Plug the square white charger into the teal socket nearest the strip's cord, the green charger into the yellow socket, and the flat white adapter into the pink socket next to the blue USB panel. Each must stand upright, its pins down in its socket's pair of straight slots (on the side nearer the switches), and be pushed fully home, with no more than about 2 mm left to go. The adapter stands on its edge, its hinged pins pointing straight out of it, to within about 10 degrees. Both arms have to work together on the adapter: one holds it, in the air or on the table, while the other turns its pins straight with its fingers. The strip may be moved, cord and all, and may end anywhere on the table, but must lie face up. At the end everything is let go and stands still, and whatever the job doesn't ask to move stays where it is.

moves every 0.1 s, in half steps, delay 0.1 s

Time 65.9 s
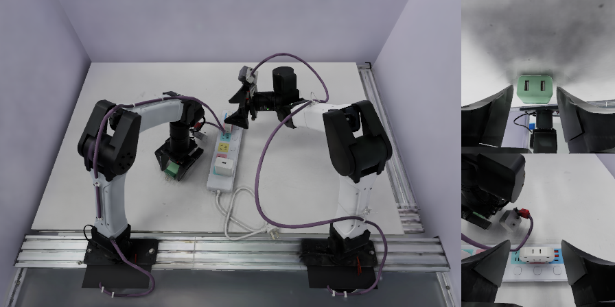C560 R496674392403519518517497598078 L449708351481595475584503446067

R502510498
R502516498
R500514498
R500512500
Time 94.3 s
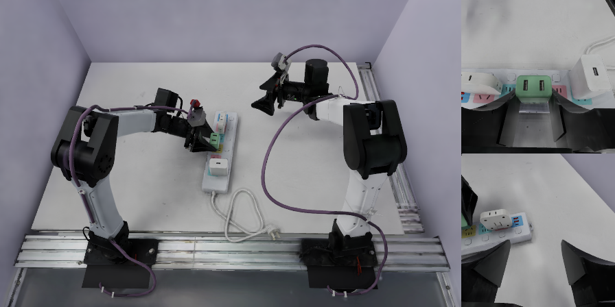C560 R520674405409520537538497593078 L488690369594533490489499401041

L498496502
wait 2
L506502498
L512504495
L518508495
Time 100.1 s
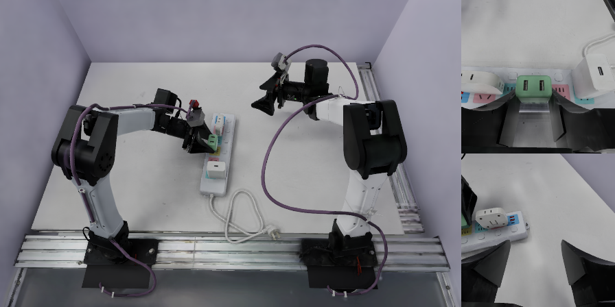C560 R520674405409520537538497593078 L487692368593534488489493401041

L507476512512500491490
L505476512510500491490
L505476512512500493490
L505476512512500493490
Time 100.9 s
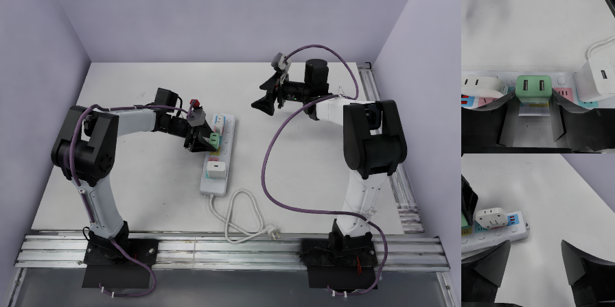C560 R520674405409520537538497593078 L488690369594533489489497401041

L500490500
L500494498
hold
hold
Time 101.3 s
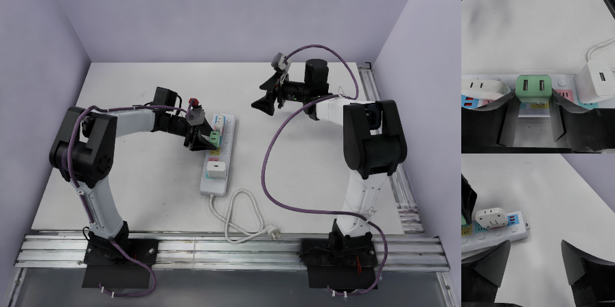C560 R520674405409520537538497593078 L488689369594531489489499401041

hold
hold
hold
L502506496
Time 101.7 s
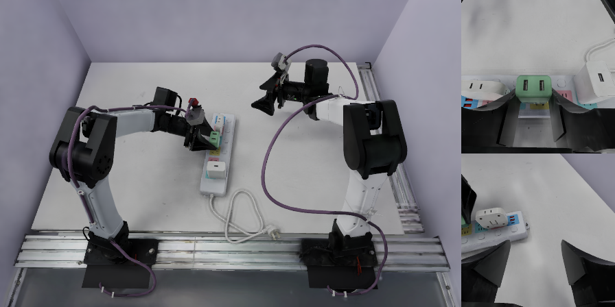C560 R520674405409520537538497593078 L488688369595531489489499401041

L503510490
L505512486
L507508488502498502490
L510504491
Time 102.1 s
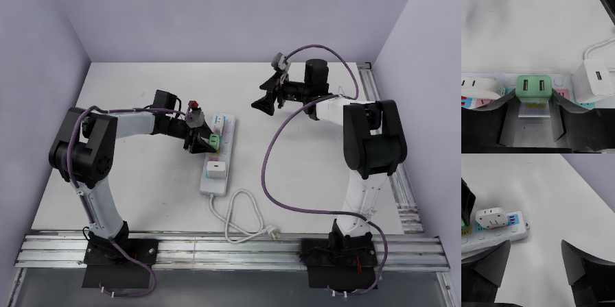C560 R520674405409520537538497593078 L488690367595531489490497401041

L512504497
L510508501
L506514504
L506520502
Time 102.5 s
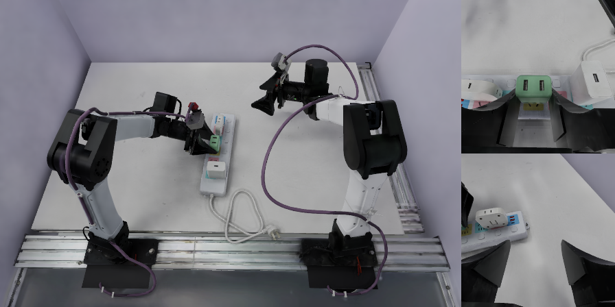C560 R520674405409520537538497593078 L489690367595530490490498401041

L506522502
L504522502
L504522502
L504522500
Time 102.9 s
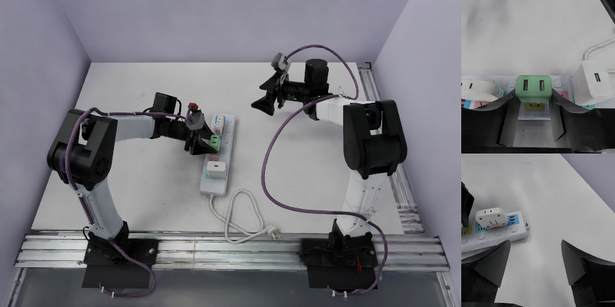C560 R520674405409520537538497593078 L489690367595529490490499401041

L504522500
L504522498
L504522498
L504522498
L502520500
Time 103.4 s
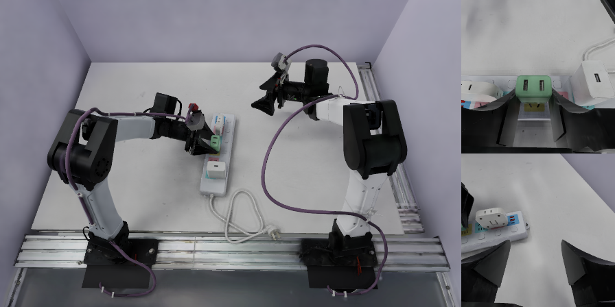C560 R520674405409520537538497593078 L489690366595529490489500401041

L500518502
L498514504
L498508502
L498508502
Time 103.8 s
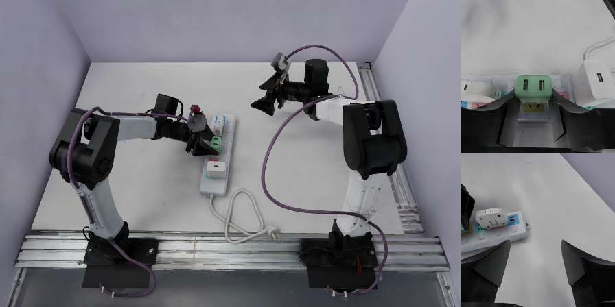C560 R520674405409520537538497593078 L490692367595530490489499401041

L498508502
L498506502
L498506502
L498506502
L498506502
L498506502
L498506502
L498506502
L498488502
L498470502
L498454500
L502434500
L504434498506504492490
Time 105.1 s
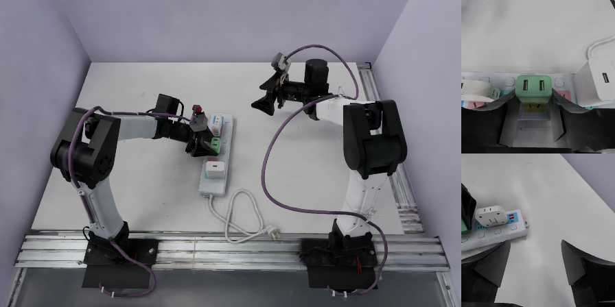C560 R520674405409520537538497593078 L489694367593535491492496400041

L506434498507504490490
L506434498509504487490
L506434498509506487490
L486434501509506487490
L466432504509506487490
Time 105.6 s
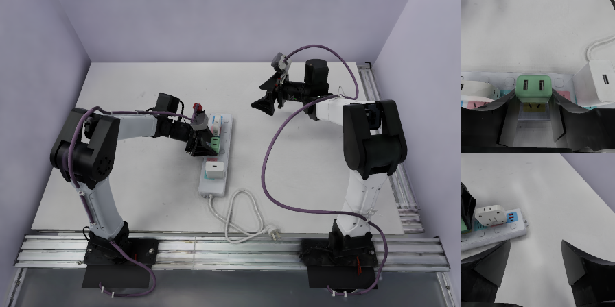C560 R520674405409520537538497593078 L488693367593536490492494400041

L450436505509504487490
L442444503507504488490
L458450498505506486490
L484448493507508484490
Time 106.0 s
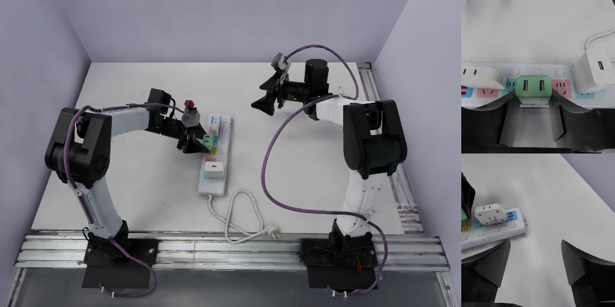C560 R520674405409520537538497593078 L480691369592538492494495400041

L501452490507508484490
L513460487505508484490
L518462491505506484490
L526466491505506484490
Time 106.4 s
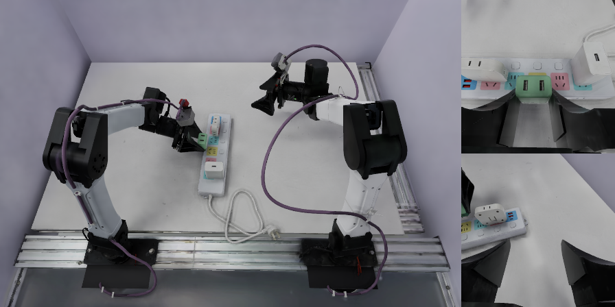C560 R520674405409520537538497593078 L479690369592538492492496400041

L532470490505506484490
L534474490503506484490
L528472491503504484490
L524472495503504484490
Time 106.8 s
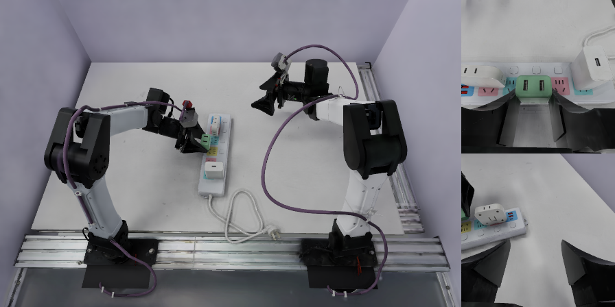C560 R520674405409520537538497593078 L481691368592538491491497400041

L524476493503504484490
L526476493503504486490
L528478491503504486490
L524478491503504486490
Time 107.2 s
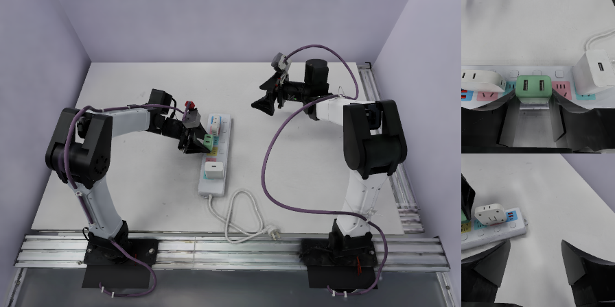C560 R520674405409520537538497593078 L484692368593536491492496400041

L518474495503504488490
L512474495503504488490
L510474493503504490490
L510474493503504490490
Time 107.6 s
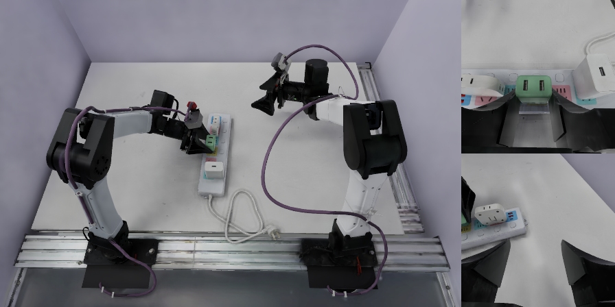C560 R520674405409520537538497593078 L485692368593536491492497400041

L510476493503504490490
L508476494503504490490
L506476494503504490490
L504476496504504492490
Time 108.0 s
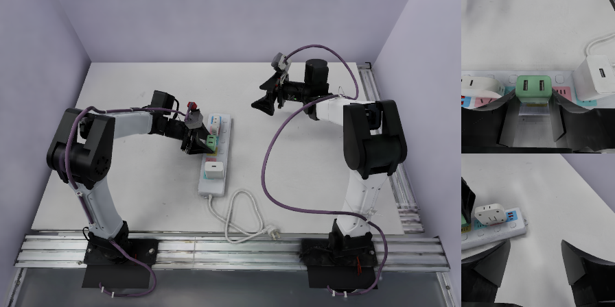C560 R520674405409520537538497593078 L486691368593534491492497400041

L504480498504504494490
L502488498
hold
hold
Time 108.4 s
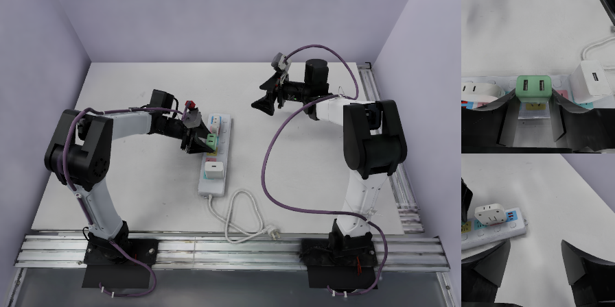C560 R520674405409520537538497593078 L486688367595531490490498401041

hold
hold
L502504502502496502490
L504508502
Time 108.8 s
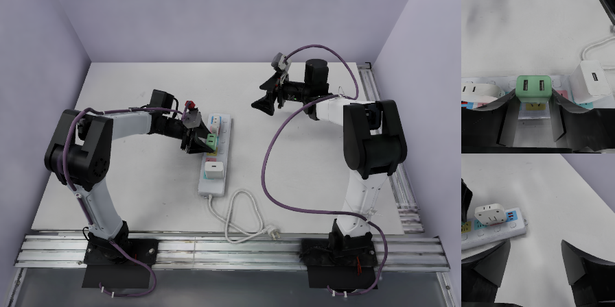C560 R520674405409520537538497593078 L486688367595531490490499401041

L506512500502492502490
L506516500502490502490
L502516504502490504490
L501512512504492504490
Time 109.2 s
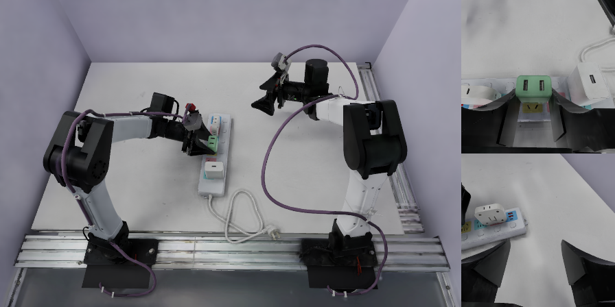C560 R520674405409520537538497593078 L487689365595530490490498400041

L499508516504492504490
L497510512502492506490
L497512510500492506490
L496512508500492506490
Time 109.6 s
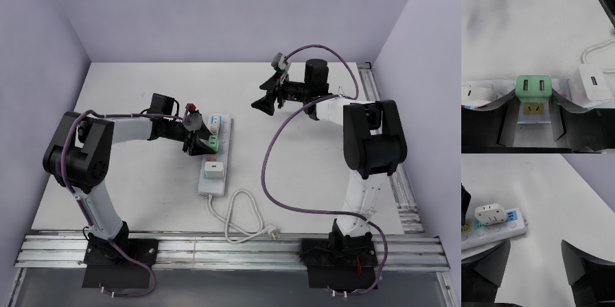C560 R520674405409520537538497593078 L488689366595529491491500400041

L496512508500494506490
L498508506500496504490
L498504504
hold
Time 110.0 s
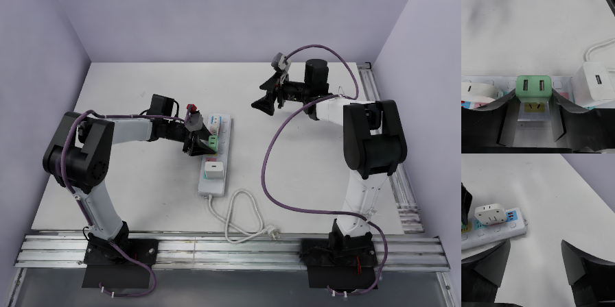C560 R520674405409520537538497593078 L487690367595532494494500400041

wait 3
L502500498
L502502496
L502502496
L502504496
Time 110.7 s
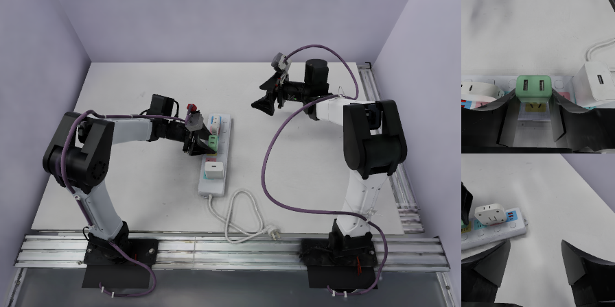C560 R520674405409520537538497593078 L487691367595532494494500400041

L502504498
L502506498
L502510498
L502514498
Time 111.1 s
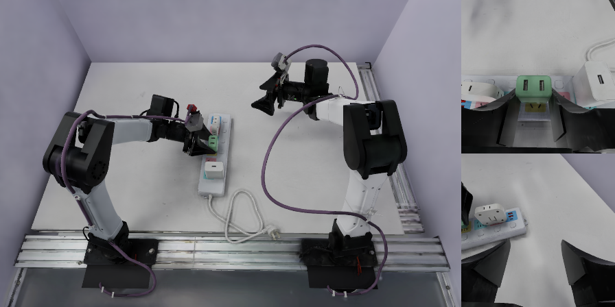C560 R520674405409520537538497593078 L487691367595532495494501400041

L502516496
L502516496
L500516496
L500516498
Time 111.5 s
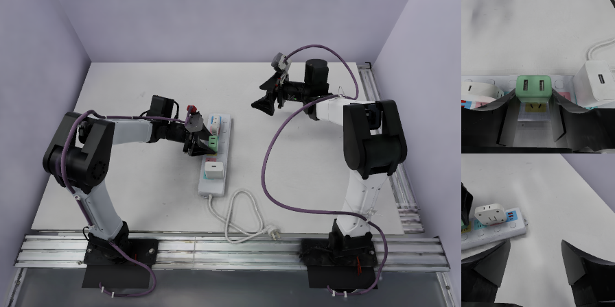C560 R520674405409520537538497593078 L487691367595531495494502400041

L500514498
L500514498
L500514498
L500514498
L500514498
L500512498
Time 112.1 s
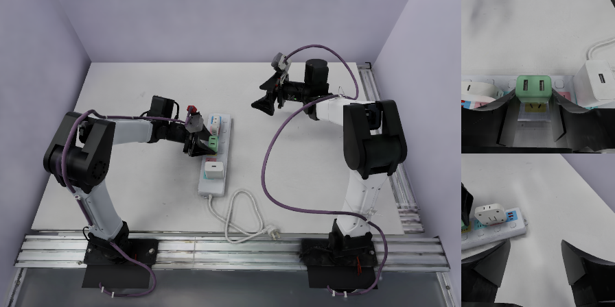C560 R520674405409520537538497593078 L487692367595532495494501400041

L500506498
hold
hold
hold
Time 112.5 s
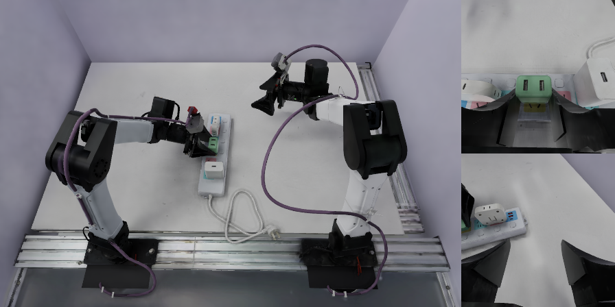C560 R520674405409520537538497593078 L487693367595532494494500400041

L500510500
L498520502498500502490
L494528500494498504490
L492530500494496508490
L488536499493494512490
L486546497489492515490
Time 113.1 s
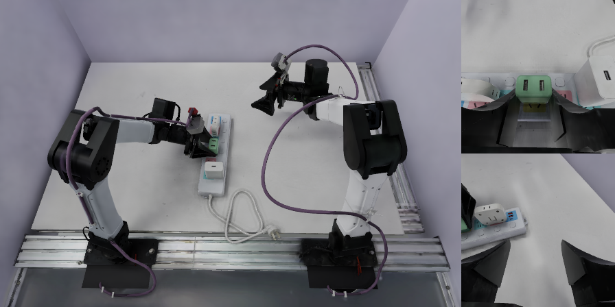C560 R520674405409520537538497593078 L487694367595531494494499400041

L482554495487490519490
L478562493485488521490
L475562489485488523490
L473572487483486527490
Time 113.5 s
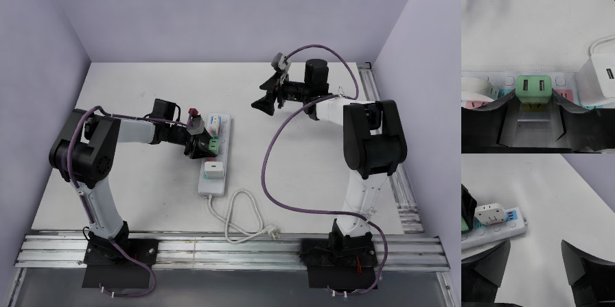C560 R520674405409520537538497593078 L487695367595532494494499400041

L469582486480484531490
L465590484478482533490
L465590484478484533490
L465590484478484533490
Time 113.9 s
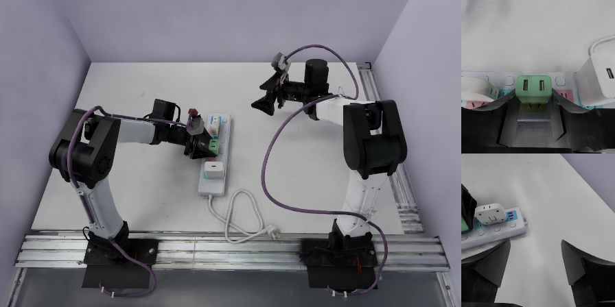C560 R520674405409520537538497593078 L487695367595531494494499400041

L465588484478484533490
L465588484478484533490
L482546491487490519490
L496504498498498504490
L498500500498500502490
L500498500500500500490
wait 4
L500500500500500500515
L500500500500500500515
L500500500500500500515
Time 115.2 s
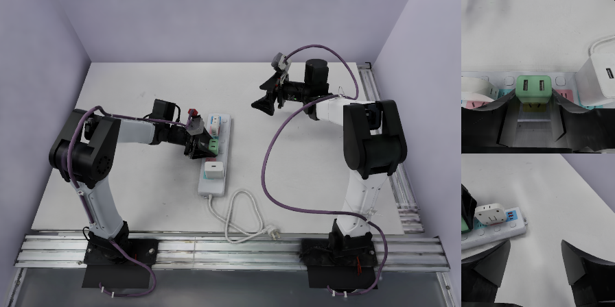C560 R520674405409520537538497593078 L487695367595531494494499400053

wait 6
L500498502
L498494502
L500472500
L500448500
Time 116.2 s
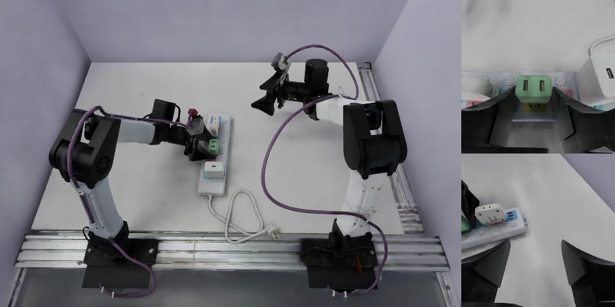C560 R520674405409520537538497593078 L487696367595531494494499400055

L500416502
L500382508
L503382510506500500500
L500404504
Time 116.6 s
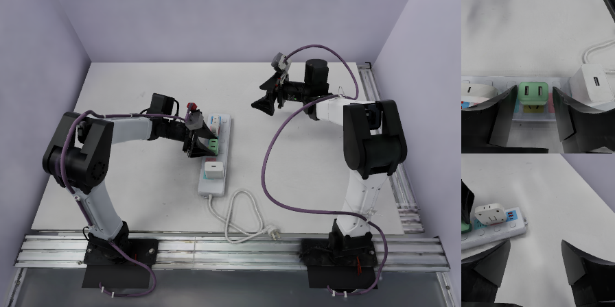C560 R520674405409520537538497593078 L487687367595531494494499400055

L498446496
L498474492
L498480494
L500478500
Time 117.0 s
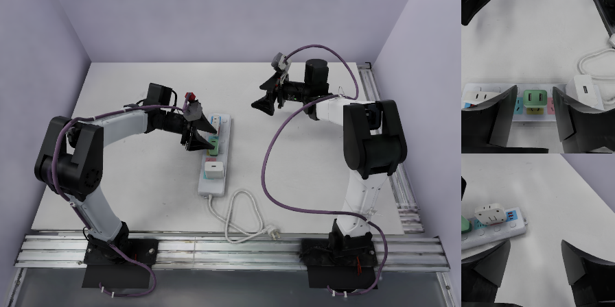C560 R520674405409520537538497593078 L487680367595532493494496400055

L500476502
L500476504508500498500
L500476506508500498500
L502478506508500498500
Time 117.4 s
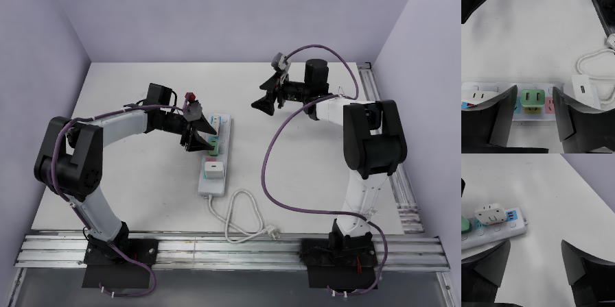C560 R520674405409520537538497593078 L487680366594532493494496400055

L502486506
L500496502
hold
hold
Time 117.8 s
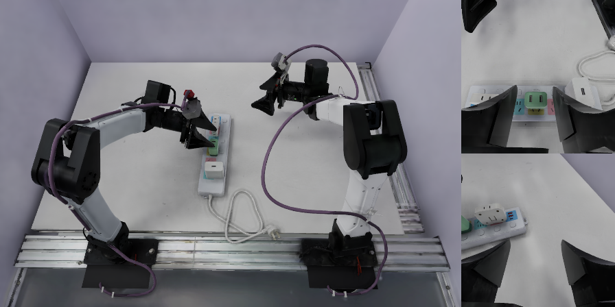C560 R520674405409520537538497593078 L487677367595531494494499400055

hold
hold
hold
hold
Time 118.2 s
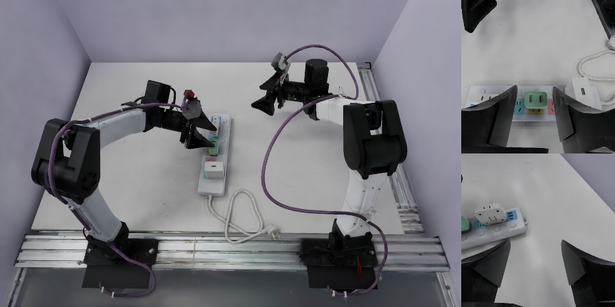C560 R520674405409520537538497593078 L487677367595531494494499400055

hold
hold
hold
hold
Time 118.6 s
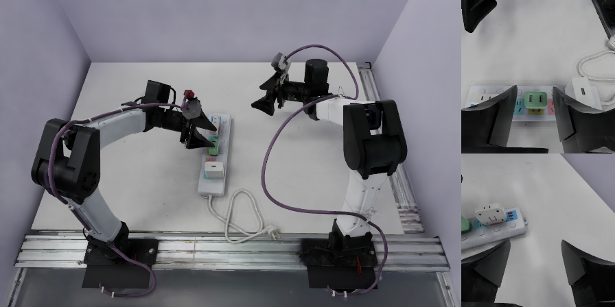C560 R520674405409520537538497593078 L487677367595531494494499400055

hold
hold
hold
hold
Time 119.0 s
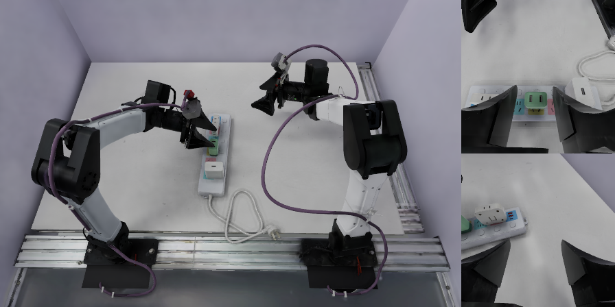C560 R520674405409520537538497593078 L487677367595531494494499400055

done
